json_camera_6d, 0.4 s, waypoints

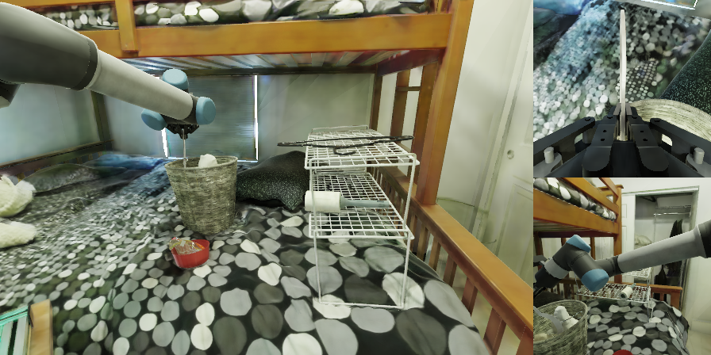R -332 -170 1086, -17 47 87, 97 -5 22, 4. Camera 514, 0 -95 -30
{"arm": {"position": [-0.332, -0.170, 1.086], "rotation": [-0.143, -0.883, 0.446, 0.974, -0.046, 0.221], "gripper": 0.004}}

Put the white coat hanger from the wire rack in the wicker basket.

{"arm": {"position": [-0.331, -0.166, 1.089], "rotation": [-0.145, -0.881, 0.451, 0.974, -0.046, 0.223], "gripper": 0.000}}
